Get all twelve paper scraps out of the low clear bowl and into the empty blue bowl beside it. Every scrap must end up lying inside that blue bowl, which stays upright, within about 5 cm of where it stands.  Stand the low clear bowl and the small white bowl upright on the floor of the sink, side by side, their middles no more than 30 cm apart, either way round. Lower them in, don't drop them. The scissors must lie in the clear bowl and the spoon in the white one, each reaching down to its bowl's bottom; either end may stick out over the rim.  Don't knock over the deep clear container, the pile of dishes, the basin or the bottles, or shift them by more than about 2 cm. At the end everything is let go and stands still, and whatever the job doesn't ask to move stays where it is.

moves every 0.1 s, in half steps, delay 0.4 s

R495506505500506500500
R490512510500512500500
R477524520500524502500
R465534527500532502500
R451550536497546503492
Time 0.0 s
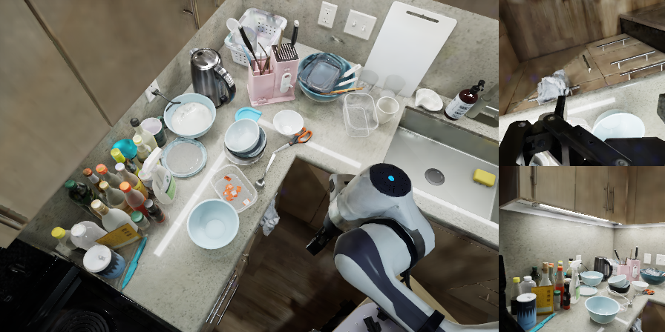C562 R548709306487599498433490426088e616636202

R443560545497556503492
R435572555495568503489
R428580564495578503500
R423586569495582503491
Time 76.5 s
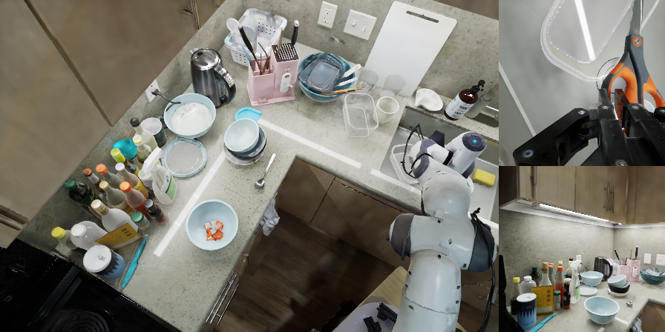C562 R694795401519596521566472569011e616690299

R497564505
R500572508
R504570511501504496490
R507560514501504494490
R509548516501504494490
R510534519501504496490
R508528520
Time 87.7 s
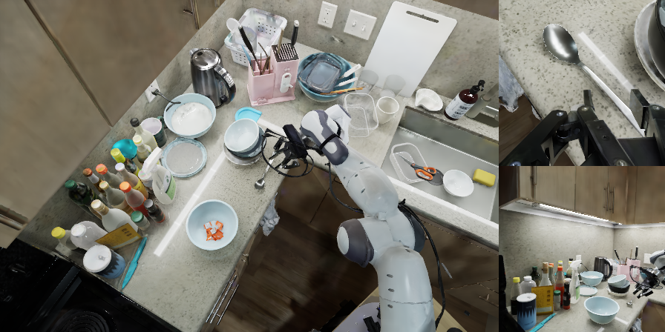C562 R525788402433570477458489590042e585702304

R483526513507502504500
R482526515507502504500
R484524515507502504500
R488520516507502504500
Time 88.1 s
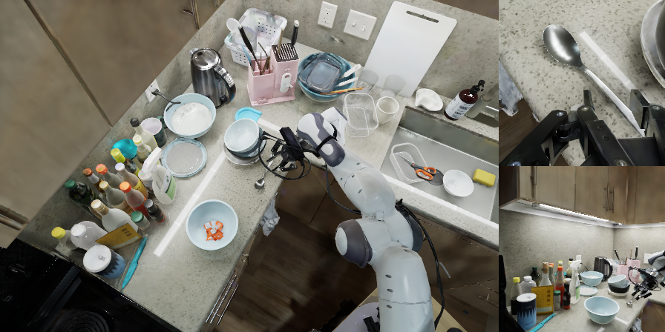C562 R523790401433570477458490590042e584702304

R490514518507502504500
R492510519507502504500
R494510519507502504500
R494510519507502504460
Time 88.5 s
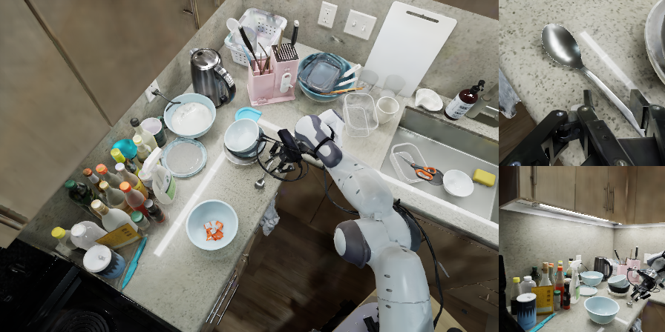C562 R522792400433570476458490590042e584703304

R494510519507502504460
R494508517507502504461
R495510515507502504471
R495510511505502503481
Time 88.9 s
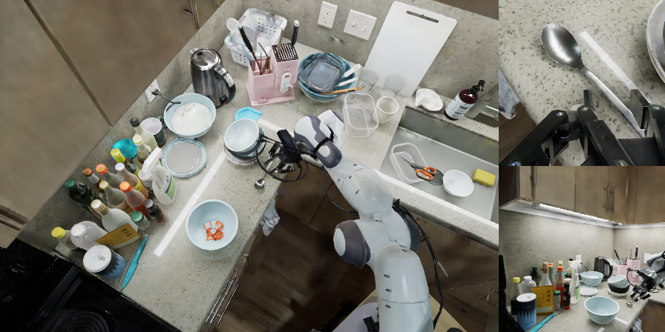C562 R521792400433571476458490590040e583703304

R496508507503502503490
R497508505502502502490
R497508503502502502491
R500508502
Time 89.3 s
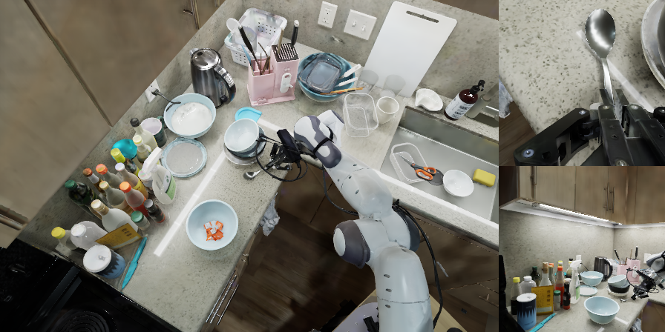C562 R521793401433571478458488590010e583703304

R500508502
R500508500
R500508500
R500508500
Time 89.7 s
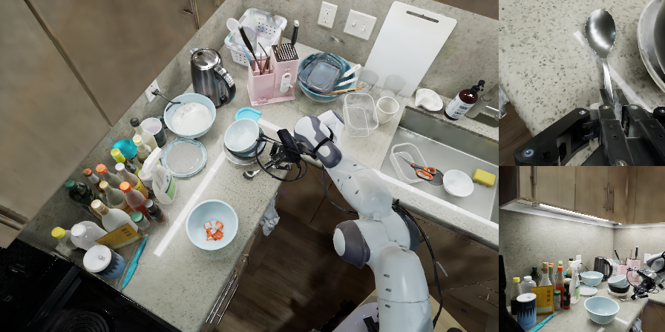C562 R521793402432570480459486590009e583704304

R500508500
R500508500
R500508500
R500508500
R500508500
R500508500
R500508500
R505496497
R507482495
R512454492
R517424489498502498491
R520382484497508497491
R521344478493514494491
R533334472490520492491
R543338462488524489491
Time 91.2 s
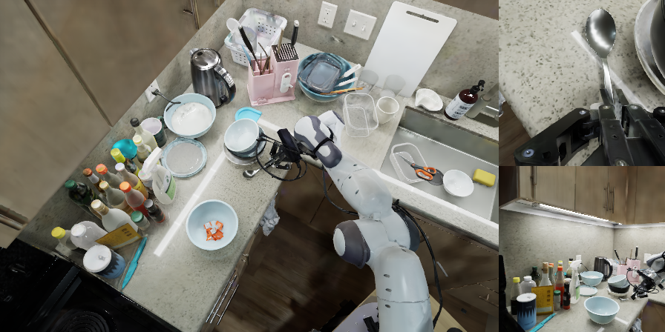C562 R521792403431570481460485590009e584702304

R572372454487530487491
R595404449485534484491
R631440443483542484491
R657462438483546484491
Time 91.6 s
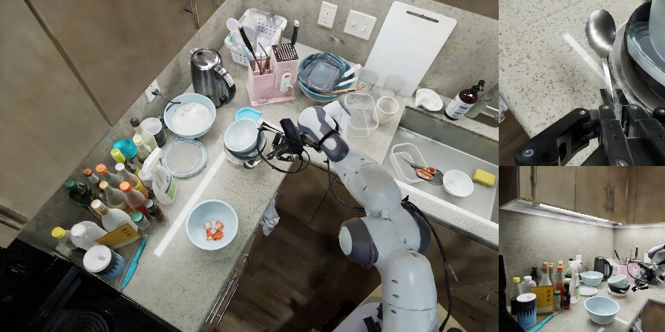C562 R522776405431571485465484592009e585691301

R683472434483552484491
R694474430482554482491
R698470429482556482491
R694466428483558482491
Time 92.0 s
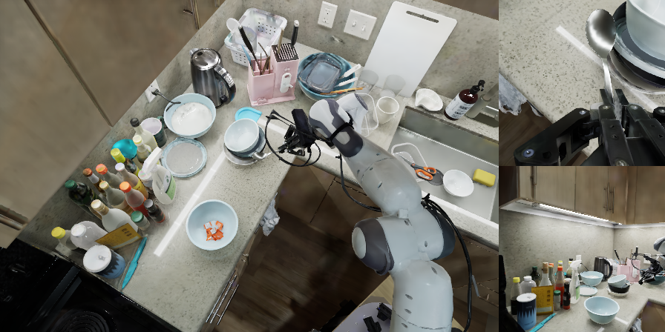C562 R535764405434575494479489597009e588675295

R690466429485558484491
R685466430485558484491
R683468432485558484491
R682470436485558484491
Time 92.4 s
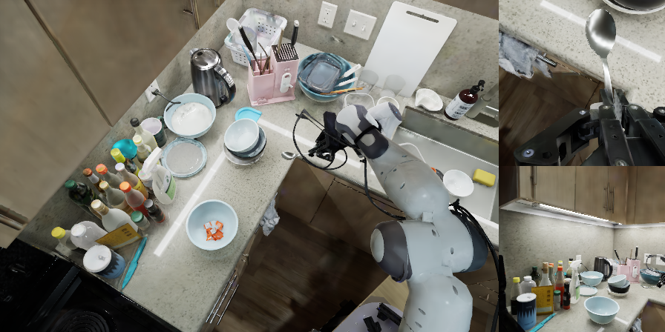C562 R564765402442581505503496600009e593663289

R682472438485558482491
R682474438485556482491
R681474440485556482491
R681474442485556484491
